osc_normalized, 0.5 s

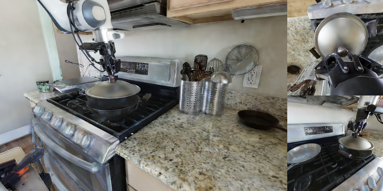R 522 145 215, 15 0 -99, 9 100 1, 43. Camera 69 -421 359, 73 61 -32, 63 -77 -2

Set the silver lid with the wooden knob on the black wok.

[0.000, 0.004, -0.013, -0.004, 0.002, 0.000, 0.94]
